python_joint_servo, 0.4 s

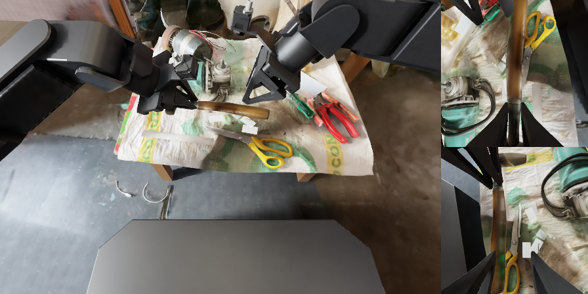R joints -76 37 83 -109 -84 5 61, 501 -29 156, 6 53 -85, 97 -24 -8, 41. L joints 49 -42 -48 108 54 -50 -58, 495 88 133, 19 -63 -76, -93 13 -34, 15. Torso joints 340. Base. Camera 219 26 431, 50 1 -87, 0 -100 -1
right.servo_j([-1.333, 0.653, 1.448, -1.908, -1.471, 0.079, 1.061])
right.gripper.move(0.041)
left.servo_j([0.848, -0.732, -0.845, 1.879, 0.942, -0.871, -1.011])
left.gripper.move(0.015)
torso.move(0.340)
base.move(0.000, 0.000, 0.000)

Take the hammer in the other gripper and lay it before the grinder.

right.servo_j([-1.330, 0.709, 1.446, -1.930, -1.405, -0.058, 1.087])
right.gripper.move(0.043)
left.servo_j([0.868, -0.805, -0.809, 1.746, 0.902, -1.055, -0.905])
left.gripper.move(0.000)
